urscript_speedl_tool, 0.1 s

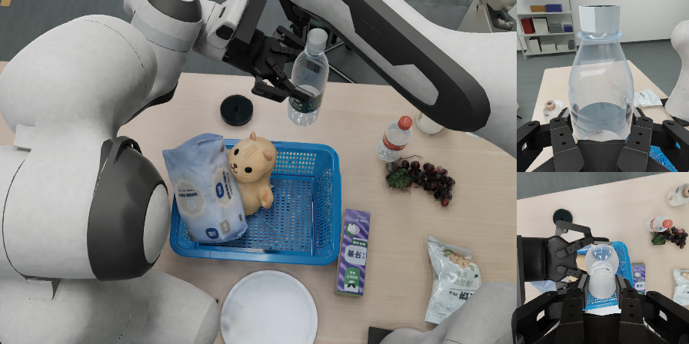R 91 571 464, 0 100 0, 97 0 -24, 29. L 91 704 466, 89 34 -29, -31 0 -95, 55. Camera 1055, 0 92 38, 100 0 0

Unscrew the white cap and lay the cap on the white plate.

speedl(in_tool([-0.003, 0.001, -0.039, 0.00, 0.00, 0.00]), a=5) # right
rq_move(255) # right
speedl(in_tool([-0.003, -0.011, -0.001, 0.03, -0.01, -0.03]), a=5) # left
rq_move(208) # left
